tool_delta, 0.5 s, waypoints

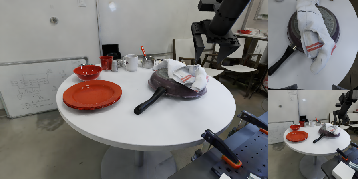R 251 139 487, 0 83 56, 100 -1 2, 74. Camera 361, 1 47 88, 100 -3 0

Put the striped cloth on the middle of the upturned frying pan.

R500507481507506492499
